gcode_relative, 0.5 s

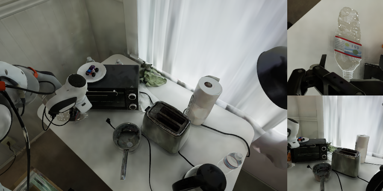R 408 273 124, -7 41 -91, 78 58 21, 88. Camera 178 -328 913, 53 31 -79, 51 -86 0

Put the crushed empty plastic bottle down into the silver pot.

G91 G1 X-3.3 Y24.7 Z-44.9 A-0.4 B0.1 C2.1 S88.2
